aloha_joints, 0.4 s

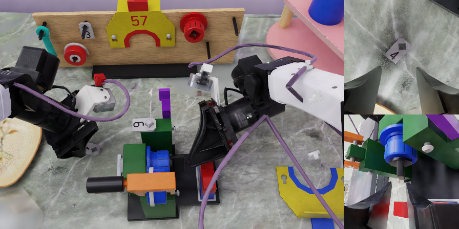R joints 20 118 79 -57 -75 -46, 262 -44 110, -35 90 -26, 67 5 -74, 24. L joints -11 100 64 -41 23 49, 322 204 54, 15 -43 -89, -89 -45 7, 56. Camera 5 -10 706, 51 1 -86, 1 -100 -1
[-0.189, 1.738, 1.124, -0.717, 0.399, 0.852, 0.64, 0.341, 2.064, 1.375, -0.986, -1.311, -0.806, 0.27]

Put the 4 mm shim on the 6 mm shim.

[-0.145, 1.828, 1.252, -0.926, 0.509, 1.350, 0.64, 0.341, 2.064, 1.375, -0.986, -1.311, -0.806, 0.28]
